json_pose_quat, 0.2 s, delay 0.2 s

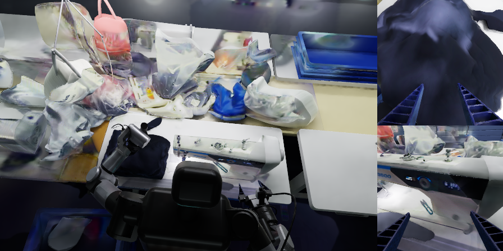R 243 -314 217, 93 27 -27, 28 -96 -1, 103. L 413 328 132, 19 23 -96, 78 -63 0, 61. Camera -154 -4 1401, 52 3 -86, 9 -100 2
{"right": {"position": [0.243, -0.314, 0.217], "rotation": [0.087, -0.789, -0.108, -0.599], "gripper": 0.103}, "left": {"position": [0.413, 0.328, 0.132], "rotation": [0.062, -0.892, -0.426, -0.135], "gripper": 0.061}}

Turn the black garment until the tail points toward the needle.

{"left": {"position": [0.412, 0.328, 0.122], "rotation": [0.063, -0.892, -0.427, -0.134], "gripper": 0.060}}
